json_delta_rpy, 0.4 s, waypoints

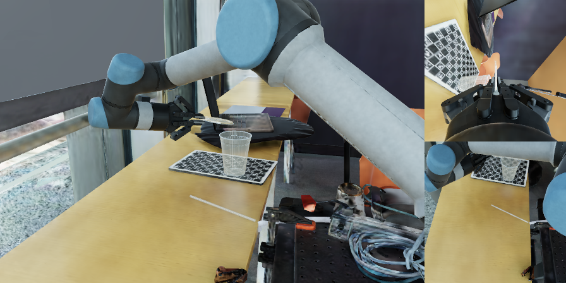R 598 -377 171, -67 -72 -18, -11 -14 98, 7. Camera 304 584 415, 24 -92 -30, -97 -25 0

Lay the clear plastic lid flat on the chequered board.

{"arm": {"position": {"x": 52.8, "y": -16.3, "z": 41.8}, "rotation": {"roll": 11.2, "pitch": -10.8, "yaw": 2.0}, "grip": 0.00}}
